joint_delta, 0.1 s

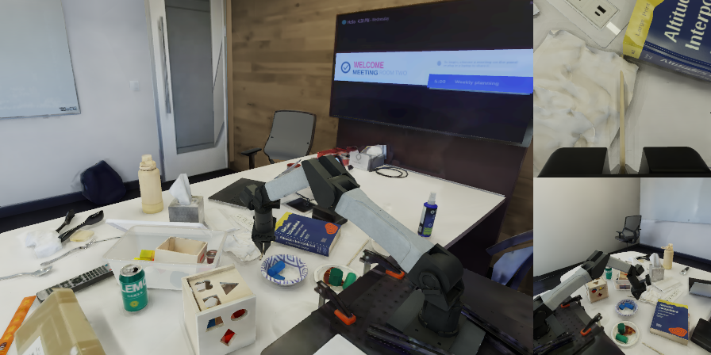R joints -3 161 127 -37 19 45, 554 -57 42, 28 -34 -90, -78 -63 -1, 4. Camera -100 571 642, 67 -65 -34, -69 -72 3

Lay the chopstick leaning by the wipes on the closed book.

R529448456428474567496
